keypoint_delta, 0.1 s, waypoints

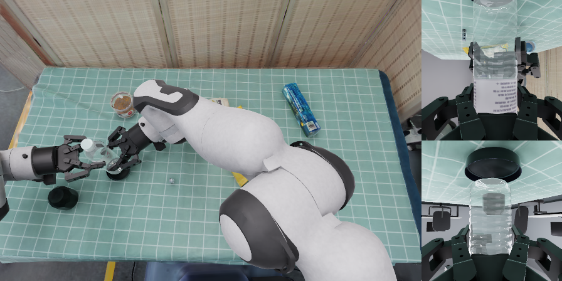R -328 757 243, -82 34 -47, 50 0 -87, 51. L -335 699 240, 94 26 22, -23 0 97, 52. Camera 860, -1 93 37, 100 2 0

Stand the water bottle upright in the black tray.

R501499498521502466482502534 L504497498508500460490501537
